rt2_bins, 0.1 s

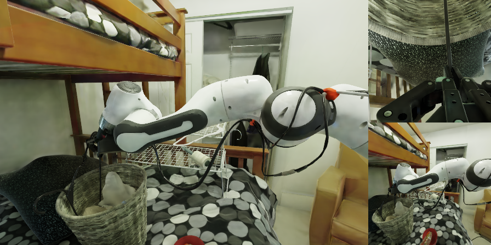R 798 489 318, 59 25 -77, -18 97 17, 7. Camera 57 534 590, 84 -49 -22, -50 -86 0

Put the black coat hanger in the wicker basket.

0 128 128 128 128 127 128 254
